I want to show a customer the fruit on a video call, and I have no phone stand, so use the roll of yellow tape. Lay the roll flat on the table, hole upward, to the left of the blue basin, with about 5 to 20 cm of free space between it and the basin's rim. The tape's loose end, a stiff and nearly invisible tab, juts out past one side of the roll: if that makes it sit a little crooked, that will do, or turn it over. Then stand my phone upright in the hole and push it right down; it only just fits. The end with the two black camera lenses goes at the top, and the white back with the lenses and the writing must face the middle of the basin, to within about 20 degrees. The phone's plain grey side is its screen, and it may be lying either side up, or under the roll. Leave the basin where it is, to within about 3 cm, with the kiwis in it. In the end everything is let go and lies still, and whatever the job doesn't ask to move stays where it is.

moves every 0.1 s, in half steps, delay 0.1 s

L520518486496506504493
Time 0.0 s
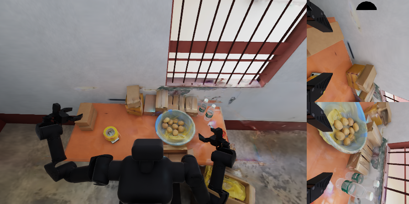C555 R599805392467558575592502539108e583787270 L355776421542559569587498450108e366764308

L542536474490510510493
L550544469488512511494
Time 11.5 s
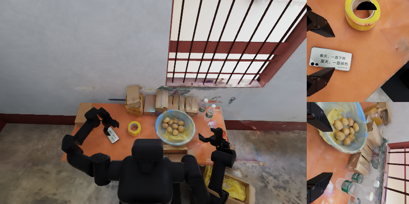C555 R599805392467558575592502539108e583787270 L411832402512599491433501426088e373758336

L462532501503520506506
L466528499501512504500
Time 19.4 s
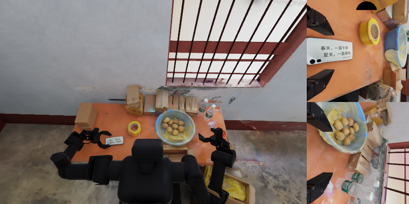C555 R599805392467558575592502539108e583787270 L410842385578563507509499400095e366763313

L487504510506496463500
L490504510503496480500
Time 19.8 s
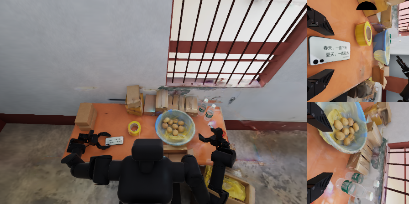C555 R599805392467558575592502539108e583787270 L409844385588546509510499401095e377776319

L498496504
L499496501
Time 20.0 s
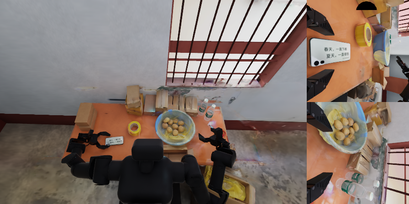C555 R599805392467558575592502539108e583787270 L409843386588546509510500401095e377776320

hold
hold
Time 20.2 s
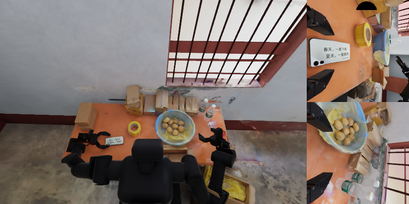C555 R599805392467558575592502539108e583787270 L409843386588546509510500401095e377776319

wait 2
L501508501
L503516503
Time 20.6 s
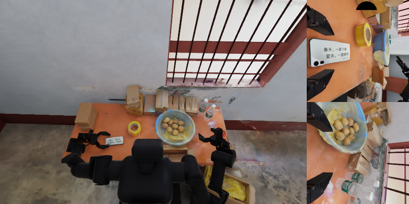C555 R599805392467558575592502539108e583787270 L408843386588546509510500401095e377777320

L504514502500500500491
L501510501500498500491
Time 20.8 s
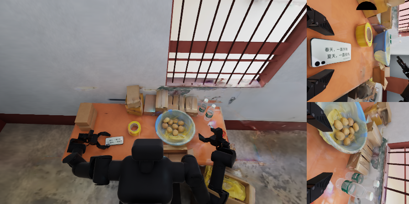C555 R599805392467558575592502539108e583787270 L409845386588546509510500401094e379778321

L500506500500500500460
L501502501500500500460
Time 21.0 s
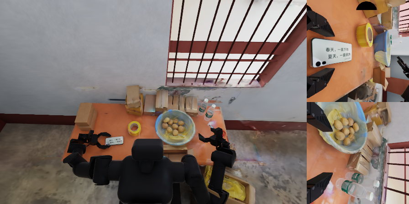C555 R599805392467558575592502539108e583787270 L408846386588546510511500401085e379778321

L501500501500500500460
L503500500500500500460
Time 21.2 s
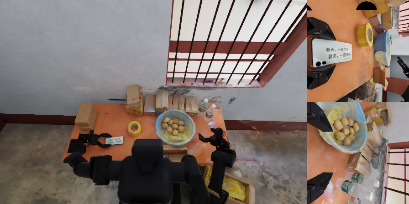C555 R599805392467558575592502539108e583787270 L409846386588546510511500401073e379778322

L501500499500500500460
L501500499500500500460
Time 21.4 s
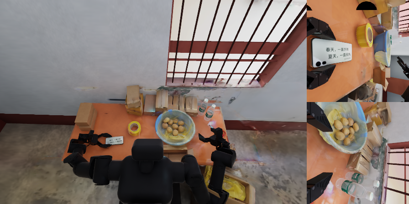C555 R599805392467558575592502539108e583787270 L409846386588546510511501401073e379778321

L501456501
L504410504499502501490
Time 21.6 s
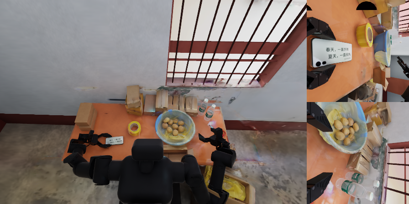C555 R599805392467558575592502539108e583787270 L409844386588546510512500401073e377776320

L522398517497508511490
L547414532495510518490
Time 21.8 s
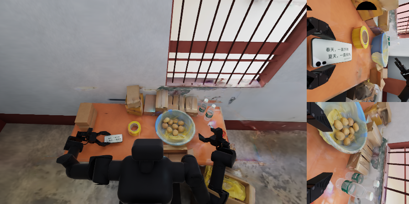C555 R599805392467558575592502539108e583787270 L408835388587549510512499401073e370769315

L565426548494514525490
L571432559494516531490
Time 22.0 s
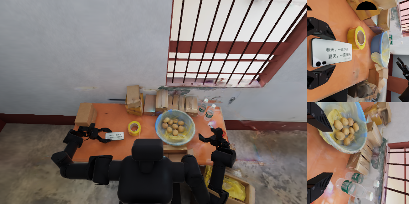C555 R599805392467558575592502539108e583787270 L413828391583556505509496400073e366761315

L576426571497516531490
L573426571497514531490
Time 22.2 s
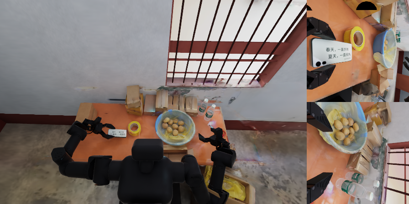C555 R599805392467558575592502539108e583787270 L419823397575566499504493400073e366758320

L571432565498512532490
L565436557501512533490
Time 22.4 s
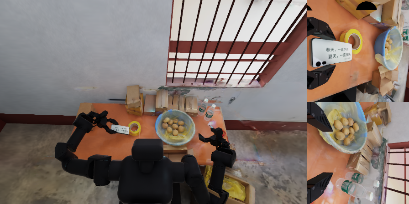C555 R599805392467558575592502539108e583787270 L425817403566575494501491400073e368758326

L561444547501512533490
L556452538502510534490
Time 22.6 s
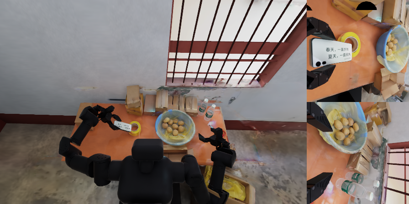C555 R599805392467558575592502539108e583787270 L431812408556582491499490401073e372758334

L550458529504510535490
L548462524505510534490
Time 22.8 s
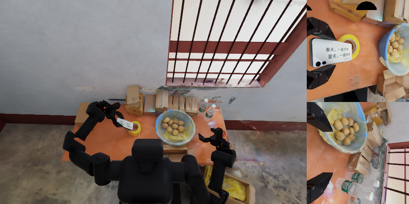C555 R599805392467558575592502539108e583787270 L436808412544589489497489401073e376757342

L545468518506508535490
L539472512506508535490e538448560
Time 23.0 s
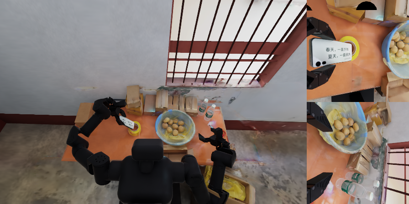C555 R599805392467558575592502539108e583787270 L440805414532594489496490401073e381754348

L537476506506510535490e537440556
L528478509508508540490
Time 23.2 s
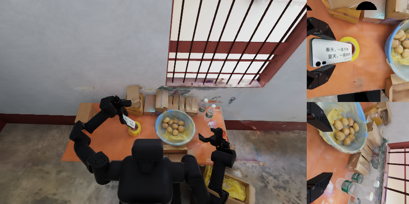C555 R599805392467558575592502539108e583787270 L443803415520598490495491401073e385750354

L530482502508508540490
L531484498509508538490
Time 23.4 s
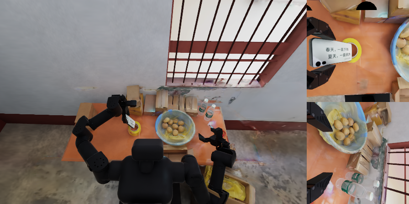C555 R599805392467558575592502539108e583787270 L446801416505600492494492400073e389745359

L528486498511508537490e554430545
L525484501509508538490e563418542
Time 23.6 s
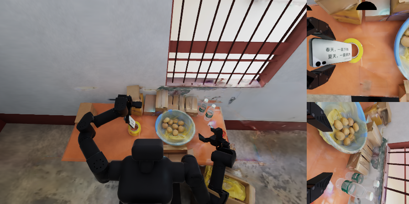C555 R599805392467558575592502539108e583787270 L449801415492600495492494400073e395740364

L520484503509508538490
L518488502511506537490
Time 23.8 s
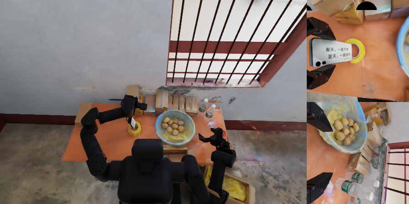C555 R599805392467558575592502539108e583787270 L452799415479598498490496401073e402733368

L517496500509506536490
L518500502508506534490
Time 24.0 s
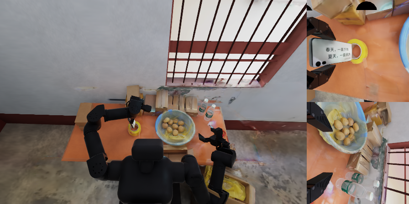C555 R599805392467558575592502539108e583787270 L454799414467594501488497401073e410727371

L508512503507502521490
L500518503503500509490
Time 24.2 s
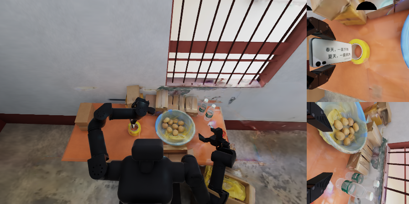C555 R599805392467558575592502539108e583787270 L456799414457590504487498401073e417723373

L497520503501500504490e517488500
L503518500e521482502
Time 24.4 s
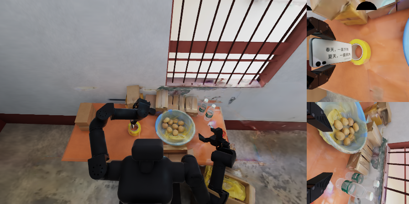C555 R599805392467558575592502539108e583787270 L456802414455589504487498401073e420723373

L503508506
L500510506
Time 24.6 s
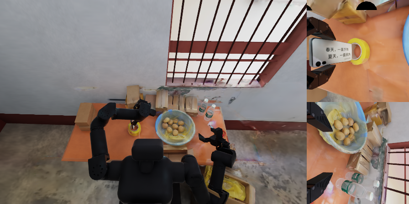C555 R599805392467558575592502539108e583787270 L456803414454589504487498401073e422722373

L501514501501500501490
L501516499501502504490e520488500
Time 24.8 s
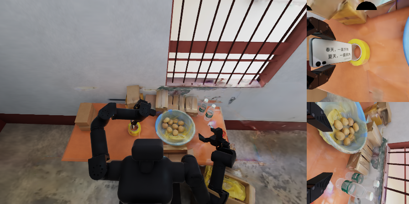C555 R599805392467558575592502539108e583787270 L456804415454589505487499401073e422722374

L503510500e517484500
L500496506
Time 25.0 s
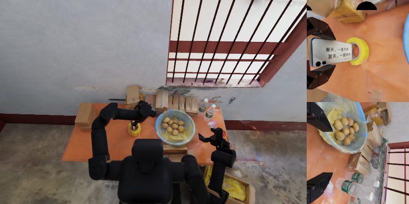C555 R599805392467558575592502539108e583787270 L457806414453588505486498401073e424721374

L500496506
L498496504
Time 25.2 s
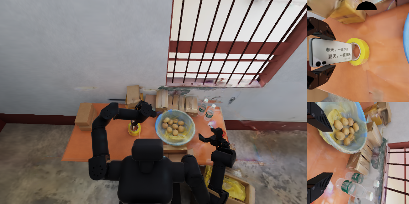C555 R599805392467558575592502539108e583787270 L456806414453588505486498401073e425720374

L500496503
hold
hold
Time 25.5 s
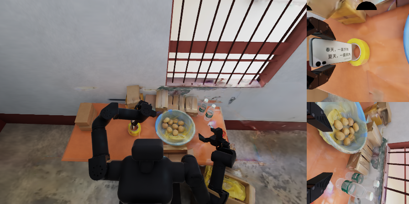C555 R599805392467558575592502539108e583787270 L456806414453588506486499401073e425720374

hold
L499508501500500497490
L499516501499500496490
L497522497
